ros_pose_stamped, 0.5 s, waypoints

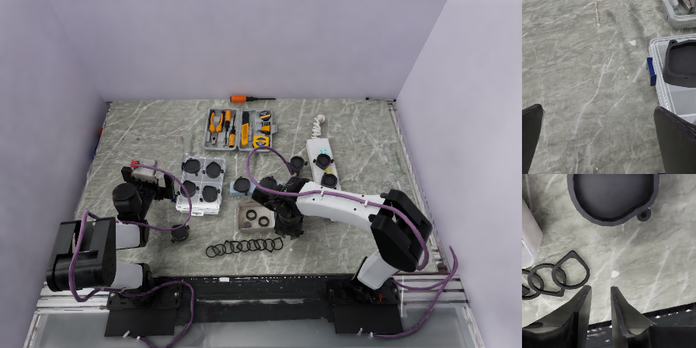R 157 -101 58, 21 -13 -97, -25 -97 8, 16. L 344 301 89, 97 -14 -18, -16 -98 -7, 88. Camera -185 -1 953, 52 -2 -85, -2 -100 1
right_pose: {position: {x: 0.1570, y: -0.1010, z: 0.0576}, orientation: {x: 0.985, y: -0.118, z: 0.111, w: 0.053}}
right_gripper: {position: 0.0163}
left_pose: {position: {x: 0.3437, y: 0.3007, z: 0.0893}, orientation: {x: 0.764, y: -0.085, z: 0.640, w: 0.022}}
left_gripper: {position: 0.0884}

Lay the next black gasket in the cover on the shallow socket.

right_pose: {position: {x: 0.1441, y: -0.0902, z: 0.0392}, orientation: {x: 0.982, y: -0.140, z: 0.125, w: 0.025}}
right_gripper: {position: 0.0170}
left_pose: {position: {x: 0.3437, y: 0.3008, z: 0.0893}, orientation: {x: 0.763, y: -0.085, z: 0.640, w: 0.022}}
